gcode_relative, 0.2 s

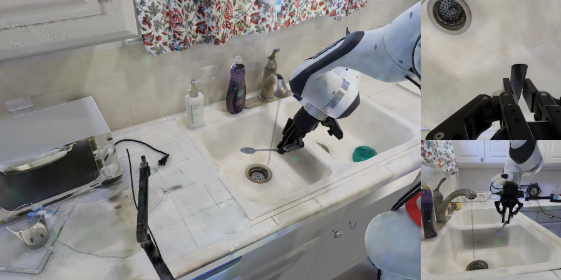R 496 158 266, 2 44 -90, -100 3 -1, 20. Camera -280 407 957, 77 -1 -64, -1 -100 0

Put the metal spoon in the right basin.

G91 G1 X12.1 Y-23.1 Z0.3 A0.0 B0.3 C-1.7 S0.1
